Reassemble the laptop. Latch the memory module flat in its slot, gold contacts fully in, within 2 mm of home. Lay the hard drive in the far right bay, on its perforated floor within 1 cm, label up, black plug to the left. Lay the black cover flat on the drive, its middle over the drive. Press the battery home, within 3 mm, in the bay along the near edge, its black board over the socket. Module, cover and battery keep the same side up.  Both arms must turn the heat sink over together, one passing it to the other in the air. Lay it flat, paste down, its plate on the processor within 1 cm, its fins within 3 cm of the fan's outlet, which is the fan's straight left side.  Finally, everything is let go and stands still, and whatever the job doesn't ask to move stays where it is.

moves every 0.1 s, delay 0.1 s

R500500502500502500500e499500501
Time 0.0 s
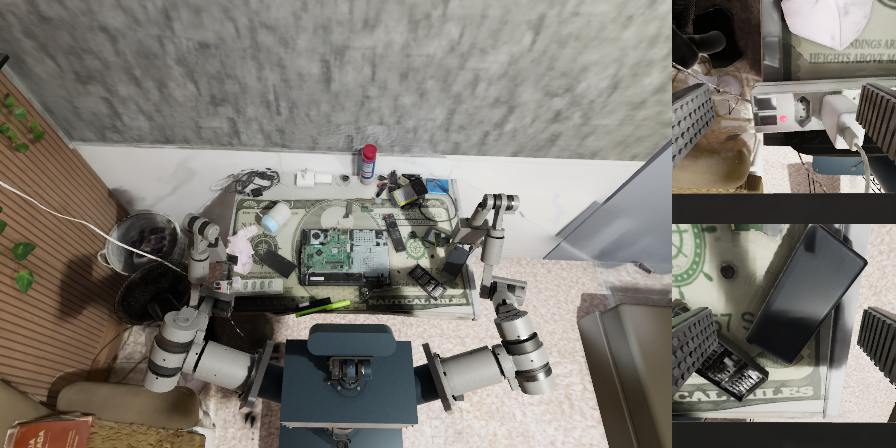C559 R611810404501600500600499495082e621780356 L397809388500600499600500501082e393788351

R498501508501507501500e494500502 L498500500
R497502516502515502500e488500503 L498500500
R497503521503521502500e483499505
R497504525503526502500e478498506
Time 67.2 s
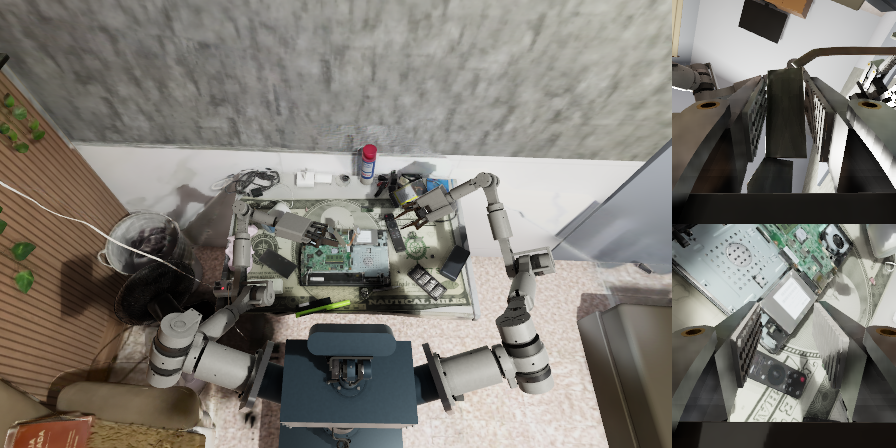C559 R551793424429570495446451568033e635761366 L502773397594499466531538587025e427785354

R407459437504477521500e459516501
R463482472501491509500e482506501
R493497495
hold
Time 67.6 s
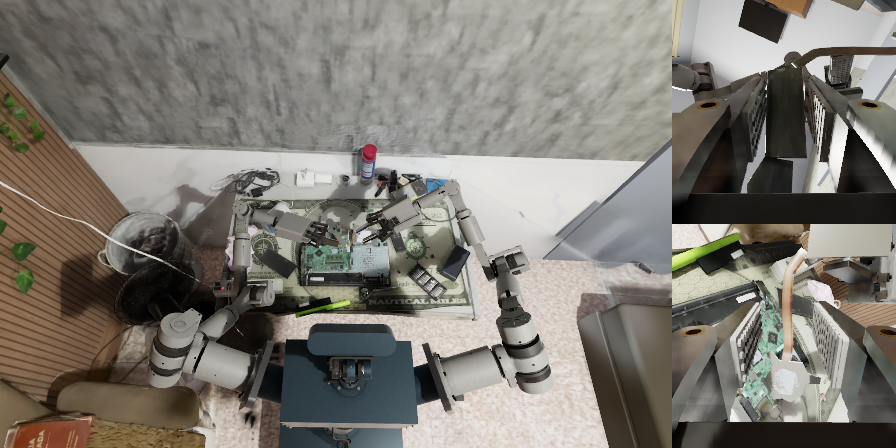C559 R520780405418553478444435551033e622766367 L502773397594499466531538587025e427785354

hold
hold
R494505500e496502499
R482516501500501501500e488509496
R480518500500501502500e487511495
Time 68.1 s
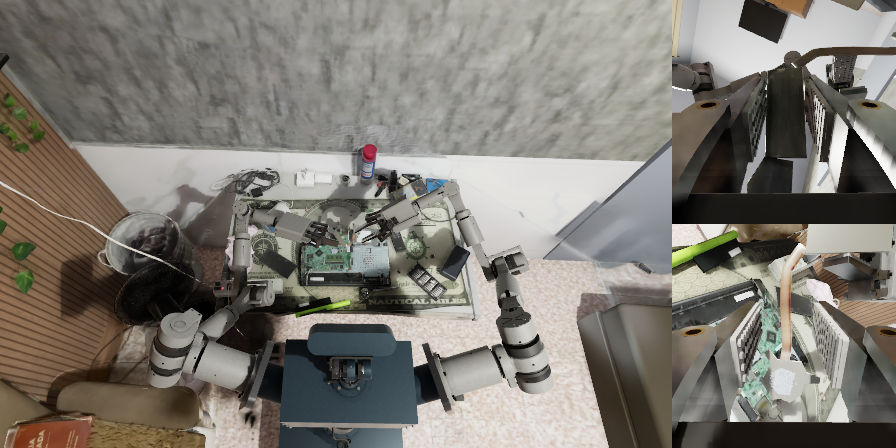C559 R518782406417552479445434552033e622767366 L502773397594499466531538587025e427785354

R490508498e494505497
R498501499
hold
hold
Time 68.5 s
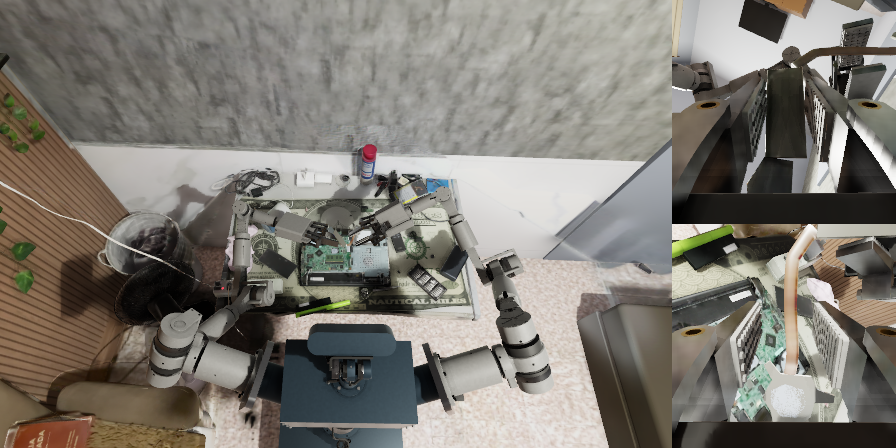C559 R514786405417552479446434552033e619770365 L502773397594499466531538587025e427785354

hold
R498498500500500500488
R497497501500500500488
R498498501500500500491
hold
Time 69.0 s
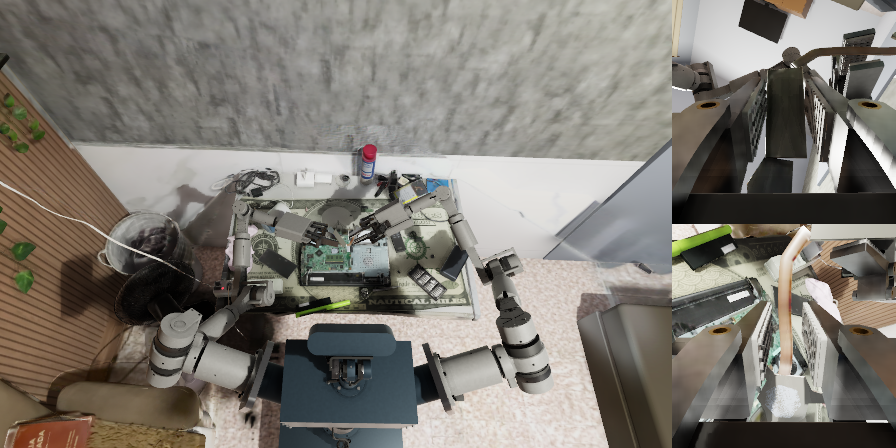C559 R514785406417551479446433552019e618769365 L502773397594499466531538587025e427785354

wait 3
R501501499
R502501499
R501501500500500500495
R500500500500500500495
R500500500500500500495
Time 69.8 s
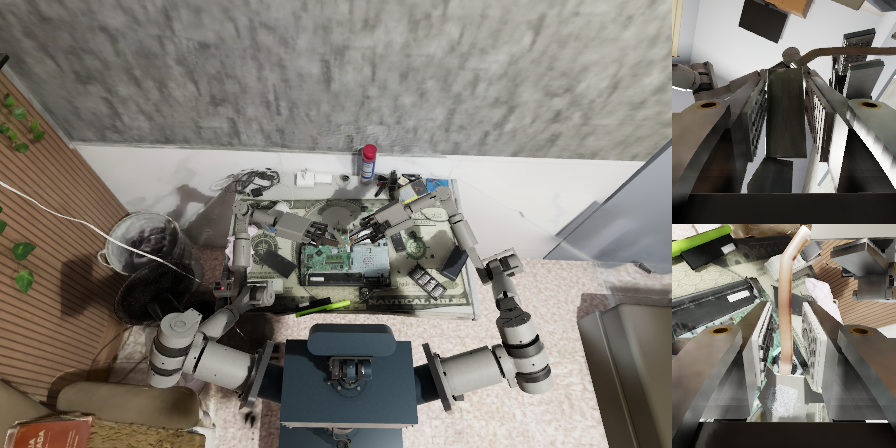C559 R514785406417552479446434552017e619769365 L502773397594499466531538587025e427785354

R500500500500500500494
R500500500500500500494
R500500500500500500495
R500500500500499500495
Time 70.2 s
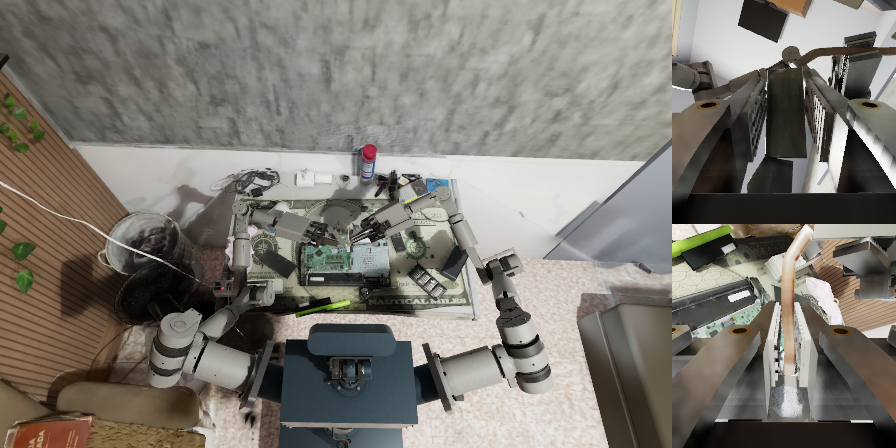C559 R514785406417552480446434552008e619769365 L502773398594499467531538587025e427785354

R500500500500499500495
R500500500500500500495
R500500500500500500507
hold
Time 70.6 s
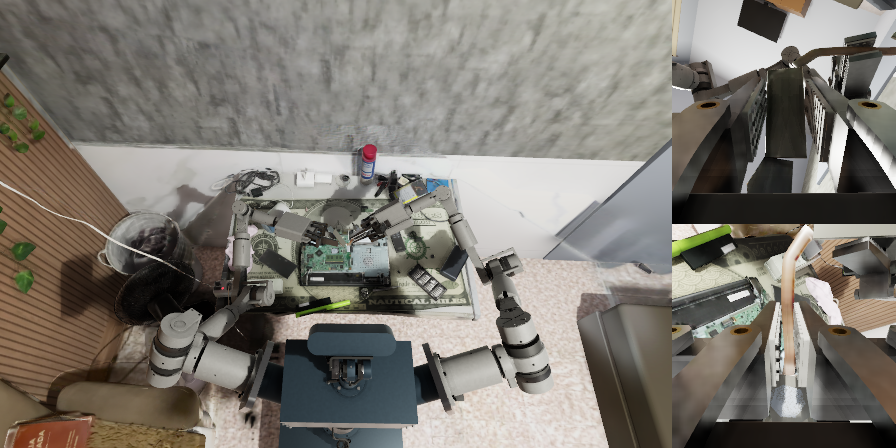C559 R514785406417552479446434552007e618769365 L502773398594499467531537587025e427785354

hold
hold
hold
hold
L500500500500500500530
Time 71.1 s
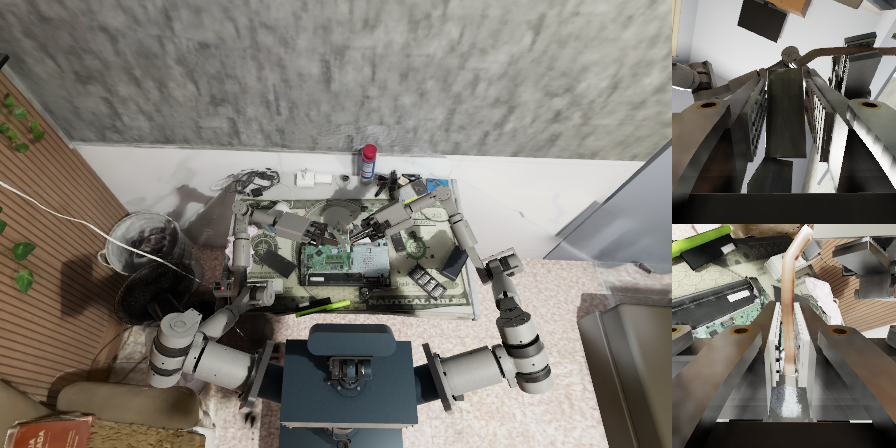C559 R514785406417552479446434552007e618769365 L502773398594499467531537587025e427785354

L500500500500500500530
L500500500500500499522
L500500500500500499505
hold
